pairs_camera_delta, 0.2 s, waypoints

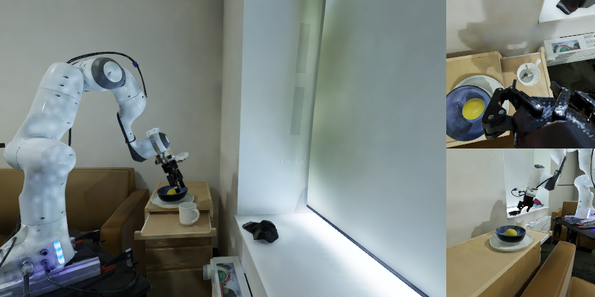R -217 219 1207, 42 90 8, -8 13 -99, 88. Camera 516, 0 -99 -13

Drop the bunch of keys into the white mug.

done
